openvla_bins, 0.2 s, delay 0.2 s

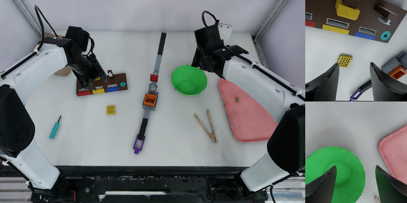R 221 -150 697, 33 -33 88, 92 31 -23, 57. L -216 -75 718, 8 18 98, 84 -55 3, 49. Camera 715, 2 -44 -90

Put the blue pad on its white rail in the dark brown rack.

136 130 129 124 128 132 166 104 126 138 137 116 159 136
